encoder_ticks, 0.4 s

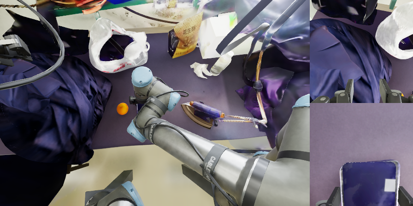R joints -40 -119 -101 -50 92 52, 491 77 19, 0 0 -100, -3 -100 0, 84. L joints -63 -77 -95 -75 86 11, 508 395 434, 41 11 -91, 26 -97 0, 43. Camera 255 68 745, 31 -7 -95, -10 -99 4
1594,690,904,1478,3089,2635,84,1335,1169,971,1198,3025,2176,43

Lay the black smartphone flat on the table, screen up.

1594,676,899,1497,3089,2635,47,1335,1169,971,1198,3025,2176,42
